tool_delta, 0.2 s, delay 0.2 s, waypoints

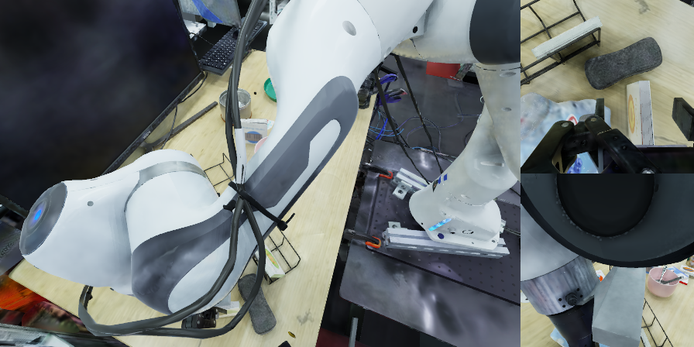R -74 535 101, 38 93 -1, 6 -4 -100, 66. Camera 684, 0 82 58, 100 0 0

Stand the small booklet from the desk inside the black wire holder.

R477513506499501492501
